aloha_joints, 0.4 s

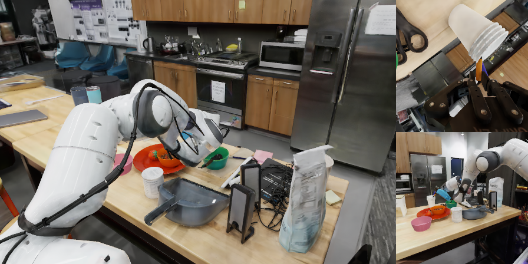R joints 19 50 -23 -87 -34 208 91, 864 150 132, 88 21 -43, 14 74 66, 20. Camera -122 -336 623, 79 43 -44, 46 -89 -3
[0.333, 0.864, -0.393, -1.516, -0.602, 3.627, 1.586, 0.22]

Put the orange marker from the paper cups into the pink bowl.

[0.329, 0.869, -0.389, -1.497, -0.608, 3.626, 1.593, 0.22]
